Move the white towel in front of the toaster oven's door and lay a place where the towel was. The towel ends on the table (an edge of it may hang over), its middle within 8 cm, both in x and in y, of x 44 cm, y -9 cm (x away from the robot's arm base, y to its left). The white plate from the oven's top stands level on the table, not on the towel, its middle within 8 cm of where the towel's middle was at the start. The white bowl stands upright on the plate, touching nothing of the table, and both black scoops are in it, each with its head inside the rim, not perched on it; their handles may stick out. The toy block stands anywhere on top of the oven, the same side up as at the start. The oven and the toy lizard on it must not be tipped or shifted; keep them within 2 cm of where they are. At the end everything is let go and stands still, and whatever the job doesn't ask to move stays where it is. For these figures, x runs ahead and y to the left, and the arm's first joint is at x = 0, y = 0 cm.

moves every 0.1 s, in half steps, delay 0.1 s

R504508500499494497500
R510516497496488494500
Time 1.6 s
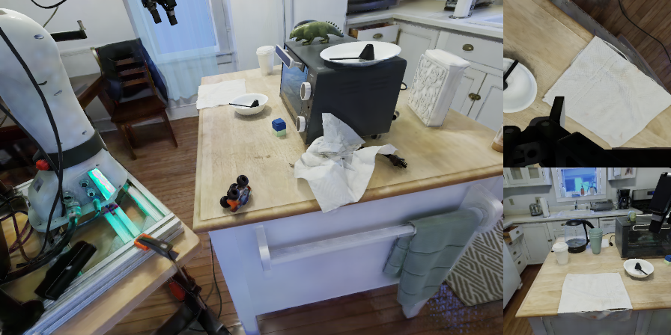C537 R434521468507599515426496567088e376431354

R522538493490468486485
R536558490485452477485
R548586486479434471472
R556602482476422466483
R556606482475420465472
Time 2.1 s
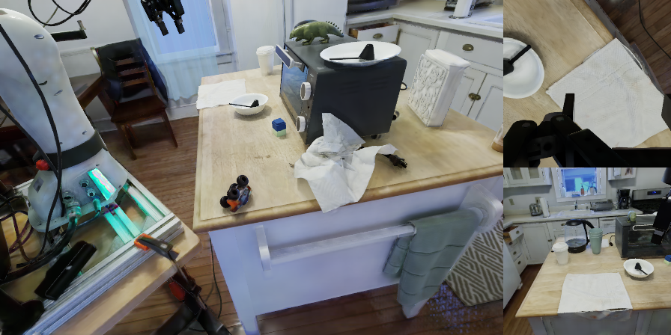C537 R439529467515598510413509548068e379430358

R553602483476420468482
R546584485478432473483
R543566486483442477493
R534544489487458482492
R526528493492468486500
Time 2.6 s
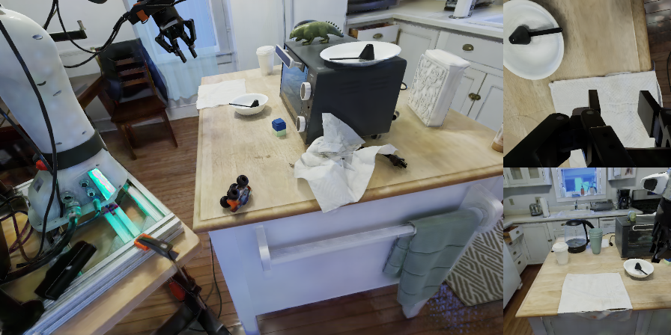C537 R447546464529595506404529505037e384428366

R517514495495480490500
R512504496498488493500
R510500495500492496500
R510498495500494496500
R510498495
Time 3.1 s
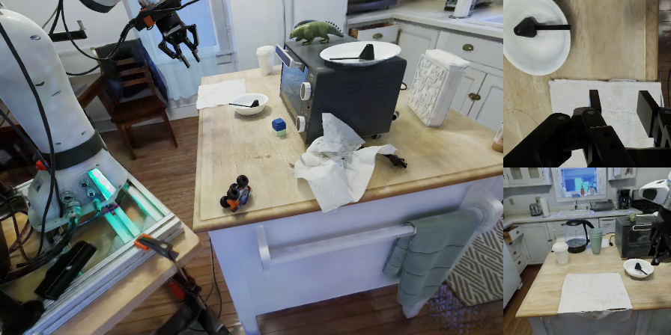C537 R449549464532594506406533496036e386428368

R510500495
R508500495
R506500496
R501498496
hold
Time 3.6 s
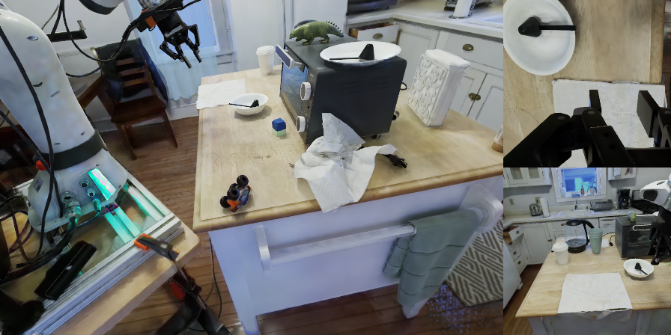C537 R450549464533594506406534494036e385428368

R498496499
R500496500
R501496498
hold
hold
hold
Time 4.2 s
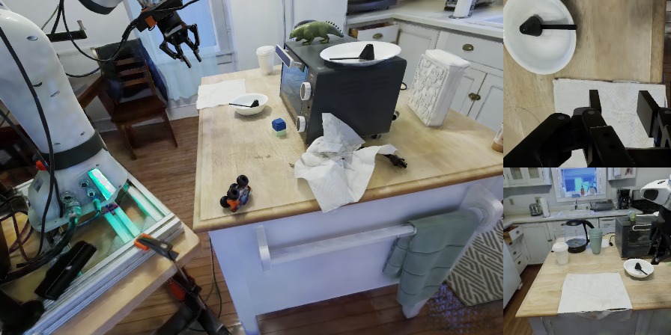C537 R450549464534594507406534493036e385428368

hold
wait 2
R506510500499504497500
R513520500500506496500
R531548503498514489500
R544574508497522484500
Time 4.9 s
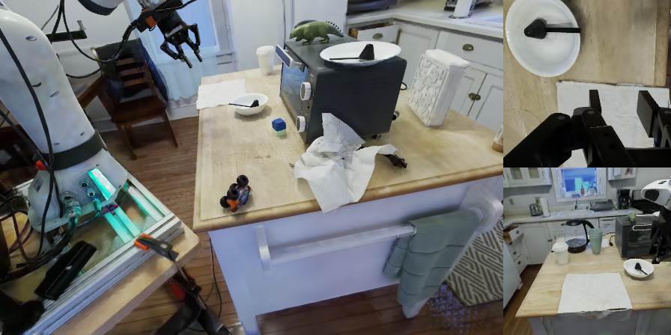C537 R451549463535593506407536493036e384428368

R559608513497528480500
R571630522498534478500
R573636533499534478500
R575634539499536478500
R568618540498532482500
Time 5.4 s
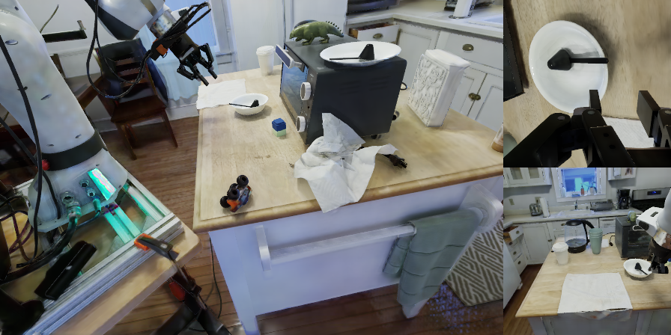C537 R463565459553585496415553505036e399430383

R561602537500528483500
R550584531502520490500
R545572523501514492500
R541564515501510496494
R541560511501508496494
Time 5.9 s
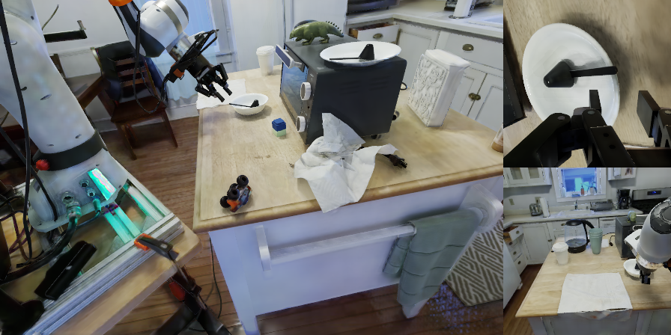C537 R473580462558581489420559514035e419437396

R533552508501506496494
R527546508501506498500
R516536508
R511526510
R507518511
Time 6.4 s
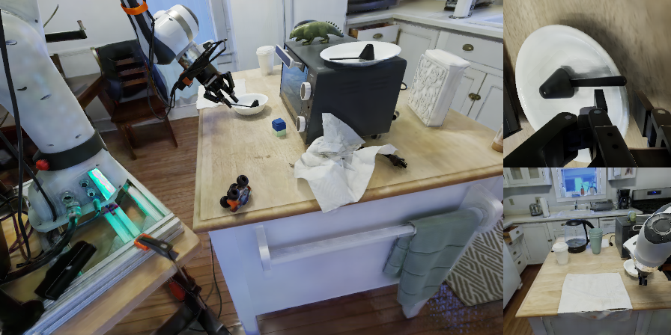C537 R477586462558581488421559515028e425441399

R505516510
R504514508
R504516508
R502514507
R502512505
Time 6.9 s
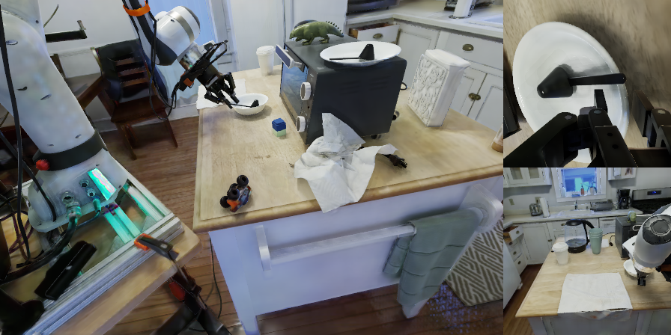C537 R478588463558581488421559516028e426442400

R501506503
hold
hold
R501496498
R501496498
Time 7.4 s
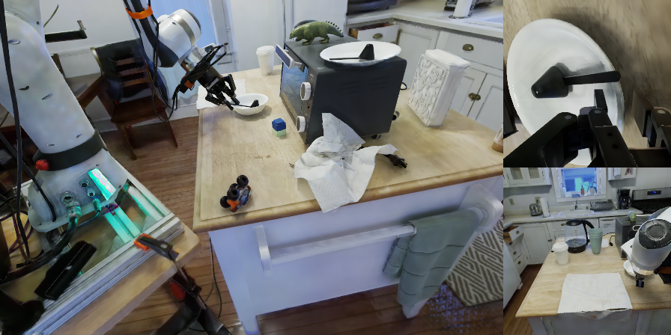C537 R478589463558580487421560517028e427443402

R501496498
R501496498
R501496498
R499496497
R499496497
R499496497
R499496497
R499496497
R499496497
R499496497
hold
R497500497
R497500497
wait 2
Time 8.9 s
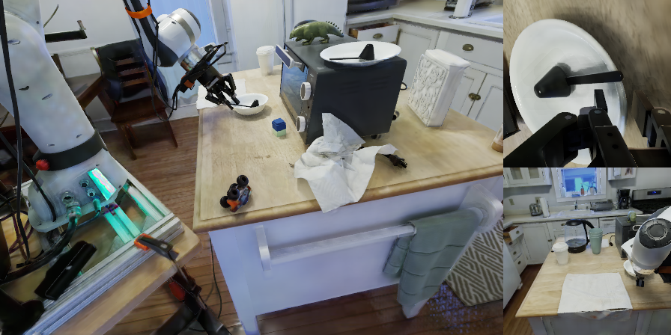C537 R478589463559580488422560517028e426443402

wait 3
R497498503500500500495
R494494504500500500495
R494494504500500500474
R494496504500500500478
R494498504500500500481
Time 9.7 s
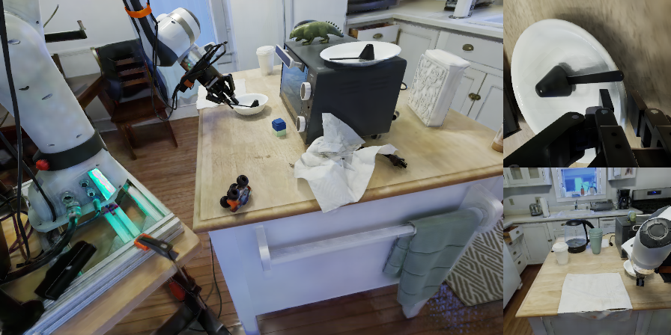C537 R478588463559580488422560517014e426443402

R495500502500500500492
R497498503500500500495
R496498505500500500495
R498498506500500500495
R499498504
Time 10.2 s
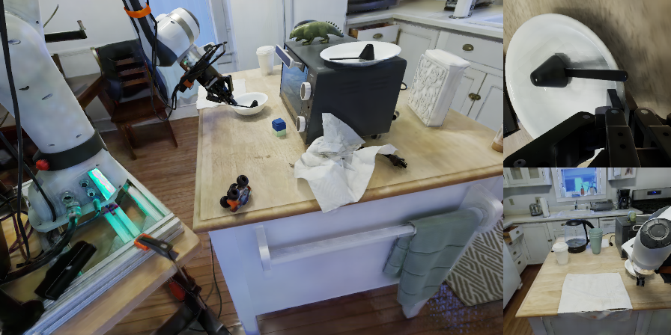C537 R478588463559580488422560516006e426443402

hold
hold
hold
R501488503
R502476505
R505450510
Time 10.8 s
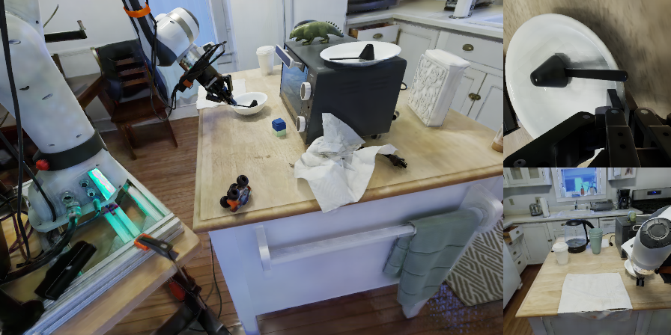C537 R477588464559580488422560517006e425442401

R507426515
R514420537
R520424554
R529452588
R537480614
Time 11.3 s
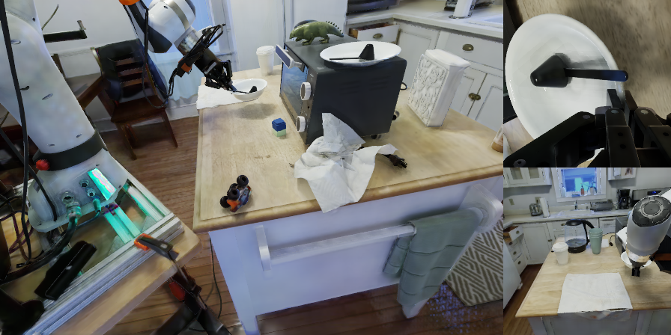C537 R479576470559580488422560518006e421439399

R541504637
R544522651496500505495
R549536657496500505495
R552540660494500504495
R555542657494500504495
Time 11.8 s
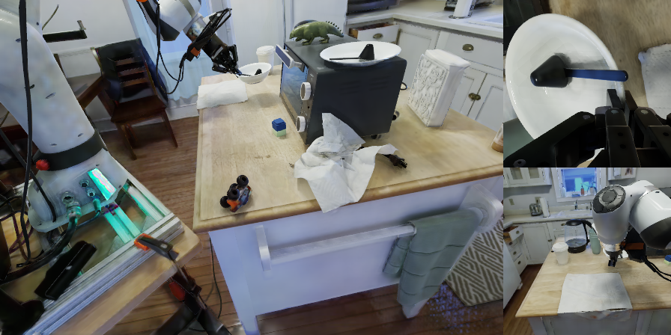C537 R484570493561579490423561517006e425446407

R554542654494502504495
R553542639496502505495
R550542623494502504495
R546548594495502502495
R541554573495502502495
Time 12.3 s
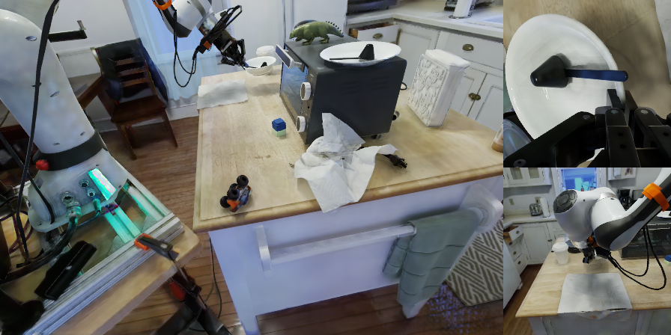C537 R489571516560580490422560517006e431460420

R533560549
R529562530
R526564516
R523566508494500500495
R520568503
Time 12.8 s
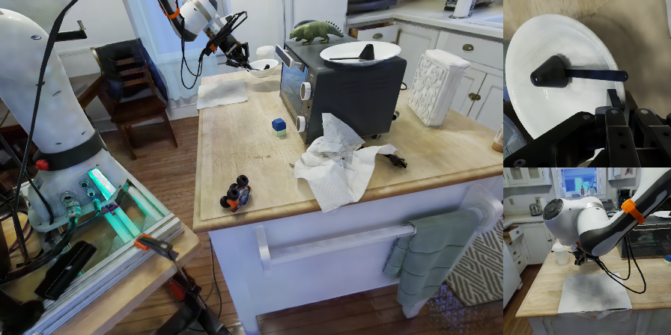C537 R492577526558580489422559518006e433471428

R519570501
R519564501
R521558501
R520546503
R520536503
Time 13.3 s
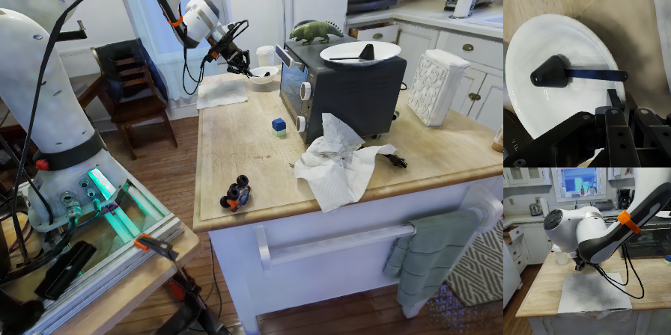C537 R492584526558581487421559517006e433475430

R520530503
R521528501
R521528501
R521528501
R518528503
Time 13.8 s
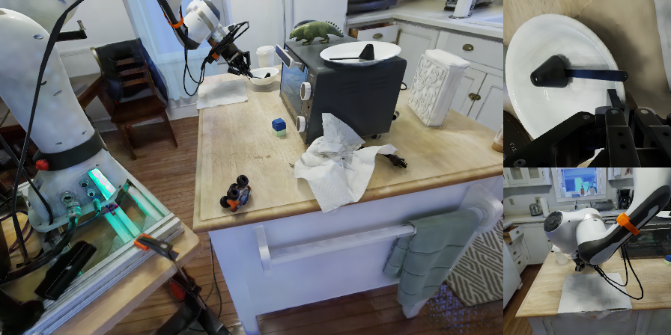C537 R493585526558581487421559517006e433476431

R513520505
R507512505
R502502505
R499496502
R498496499
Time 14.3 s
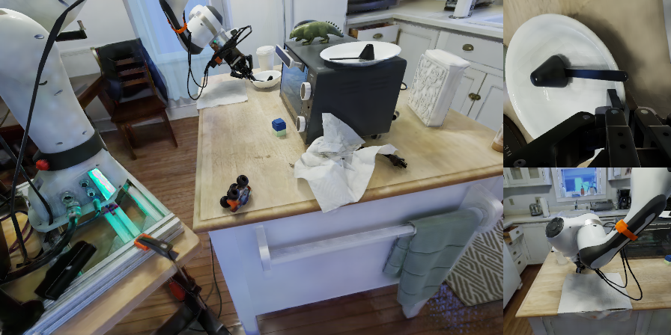C537 R495588526559580487422560516006e434479432

R499498497
R499498497
R499498497
R499498497
R499498497
R499498497
R499498497
R499498497
R499498497
R499498497
R499498497
R499498497
R499498497
R499498497
R499498497
R499498497500500500517
R499498497500500500517
R499498497500500500515
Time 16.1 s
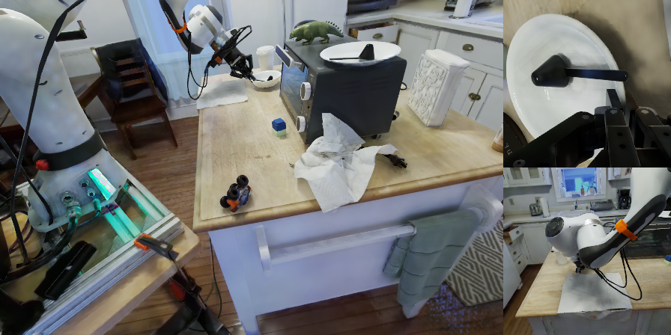C537 R495588527559580488422560516012e434479432

R498502495500500500505
R498504495
R498506495
R499504497
hold
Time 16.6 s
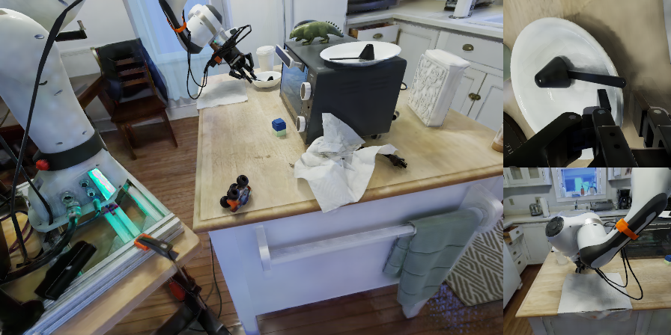C537 R495588526559580487422560516023e434478431

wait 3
R492490504
R486482503
R468462501501504503500
R450446496503508503500
R434450471512530513505
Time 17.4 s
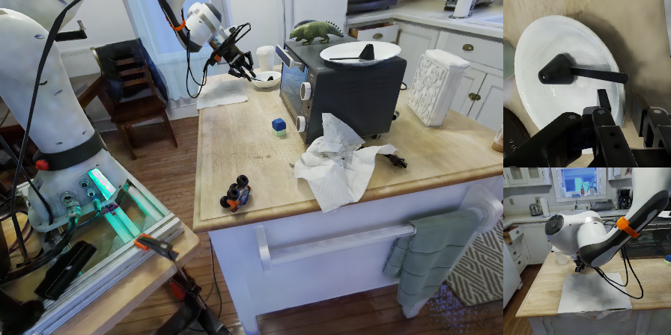C537 R494585527559580488422560516023e433476431

R427456443520552522505
R424468412525572531510
R423476391527582536506
R423478380531588537510
R420480381533588538505
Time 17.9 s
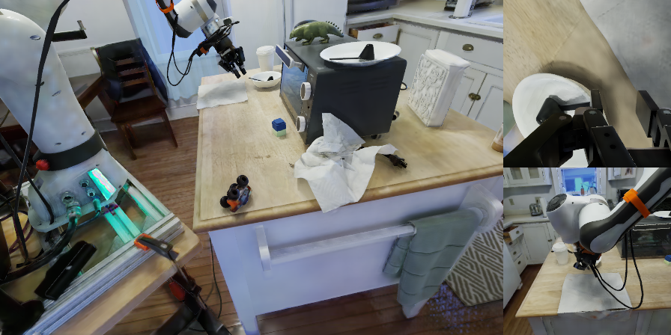C537 R483579520544588485424546546034e432467425

R416480386537588537509
R414478387537590537505
R416482394537588537510
R420484400535586537506
R420498404525562524500
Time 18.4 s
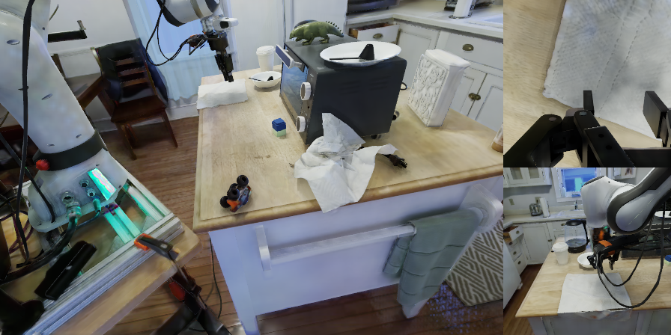C537 R471578500513599490456515589046e433451409

R420510406515540516500
R422522422508522507500
R427528439505510504500
R444520462504506501500
R463512480
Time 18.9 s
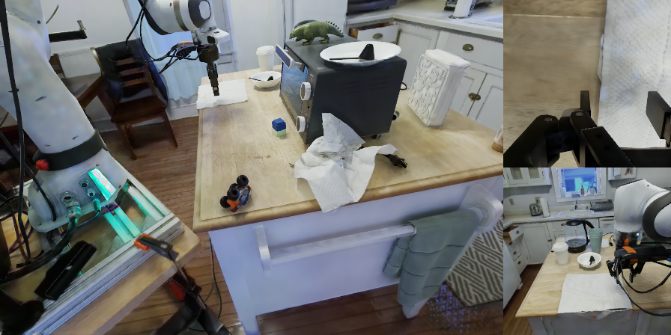C537 R458583481500600499481502598050e428442398

R482498497
R495490509
R501486515
R504486518
R504486518
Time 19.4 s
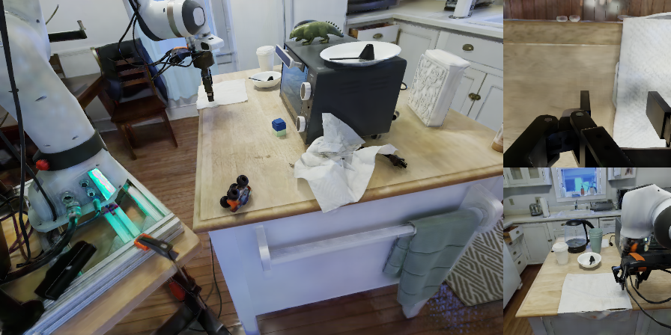C537 R454585478500600499483501598050e426441397

R502488518
R501492515
R498496512
R497498508
R497502503
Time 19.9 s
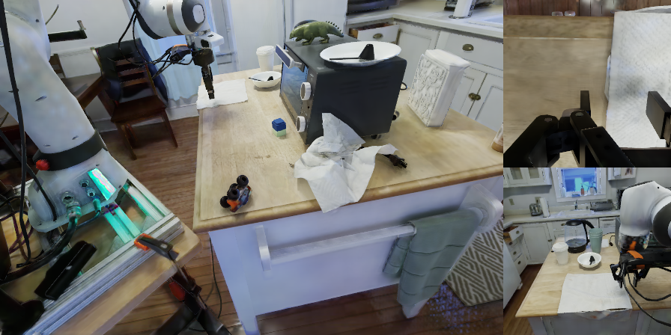C537 R454584480501600500482500598050e425440397

hold
R498504499
R499504497
R498504499
R498504499
hold
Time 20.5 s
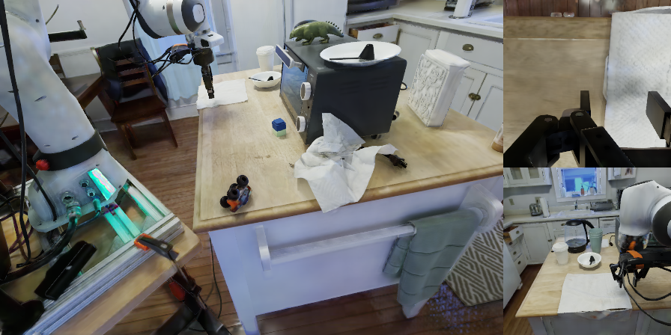C537 R454583480501600500483500599050e425440397

hold
hold
hold
hold
hold
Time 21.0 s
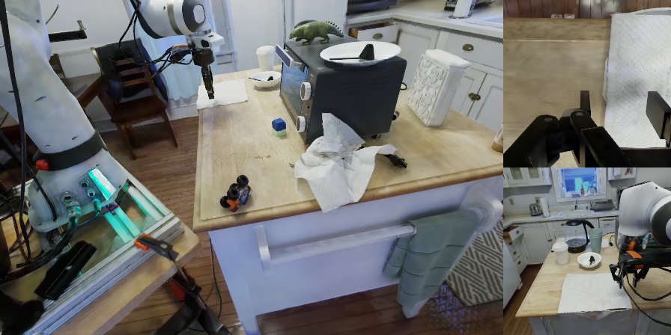C537 R454584480500600500483500599050e426441397

hold
R500506500
R499512502
R499512502
R500514504
R502518505
R504518506
R505520508
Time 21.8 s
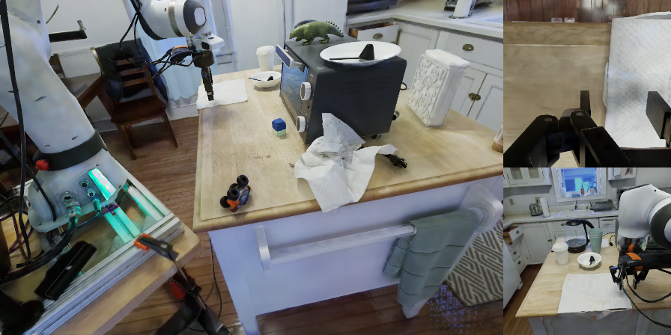C537 R453586480498600499483500599050e427442398

R507522509
R507520509
R507522509
R507524509
R507522509
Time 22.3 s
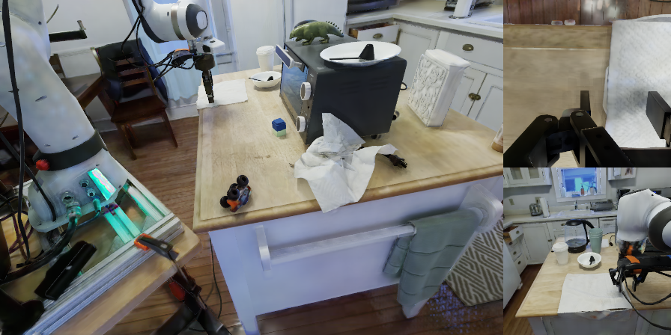C537 R453588480498600498483501598050e429443399

R507524509504498495500
R507524509504498495500
R507524509504500495500
R507524509504500495500
R507526509504500495500
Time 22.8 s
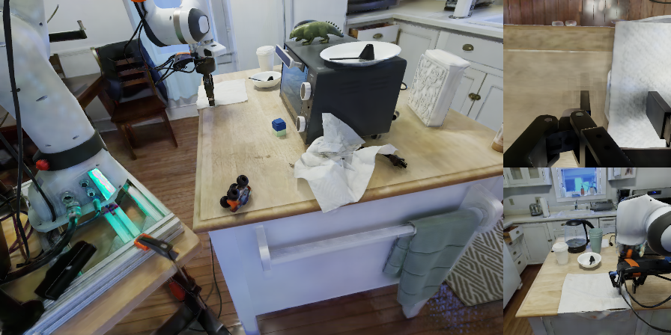C537 R453591480497600498482502598050e431445401

R507524509505500493500
R507524509505500493500
R505524508505500493500
R505526508504500495500
R504532508504500495500
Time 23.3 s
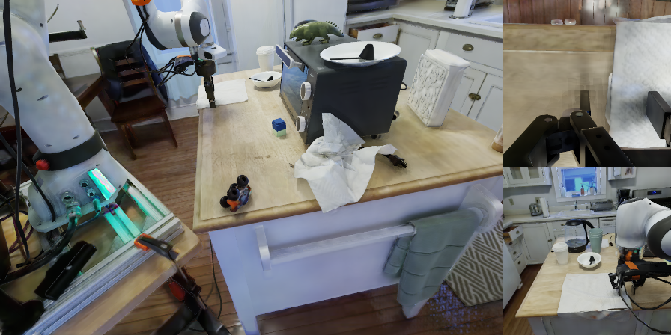C537 R453593480498600498483502598050e432446402

R504536506
R504534506505500498460
R500500500500500500460
R500500500500500500460
R502504490497500501465
